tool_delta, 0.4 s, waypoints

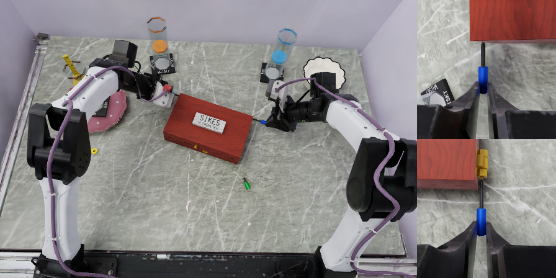R 222 802 410, -73 64 24, 31 -1 95, 10. L -98 810 511, 74 66 15, -28 50 -82, 10. Camera 851, 4 92 40, 100 -5 0

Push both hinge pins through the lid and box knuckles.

R500500500500500500490 L501497497501499500490
